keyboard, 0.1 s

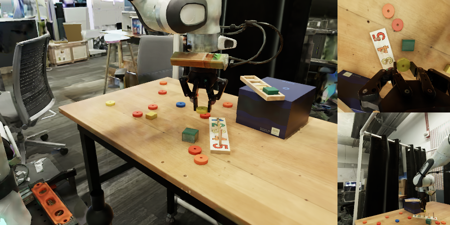R 100 306 747, 3 100 -1, -92 3 39, 35. Camera 397, 0 40 92, 100 0 0

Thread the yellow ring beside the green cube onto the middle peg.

> d9 f2 s3 x35
